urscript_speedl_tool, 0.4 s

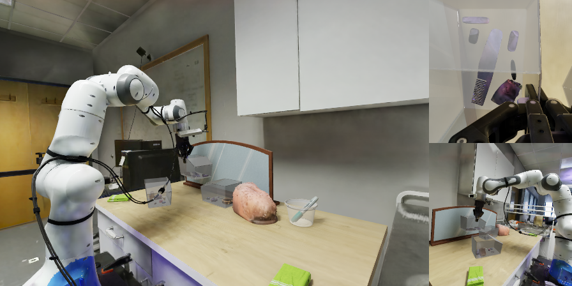R -174 146 1199, 8 99 7, -80 11 -59, 4. Camera 352, 0 4 100, 100 3 0

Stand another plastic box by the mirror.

speedl(in_tool([-0.001, 0.030, 0.185, -0.04, 0.00, -0.01]), a=5)
rq_move(254)
